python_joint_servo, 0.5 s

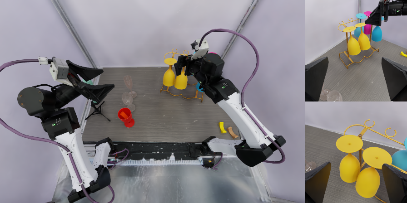R joints 29 71 84 -21 12 2, 361 -136 417, 94 31 -14, 31 -95 -1, 86. L joints 23 46 76 -2 74 -27, 188 201 510, 61 -79 12, -79 -61 0, 87. Camera -112 13 855, 49 2 -87, 0 -100 -3
right.servo_j([0.512, 1.247, 1.460, -0.361, 0.201, 0.040])
right.gripper.move(0.086)
left.servo_j([0.401, 0.805, 1.320, -0.032, 1.287, -0.465])
left.gripper.move(0.087)

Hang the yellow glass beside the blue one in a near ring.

right.servo_j([0.546, 1.220, 1.406, -0.357, 0.298, 0.045])
right.gripper.move(0.087)
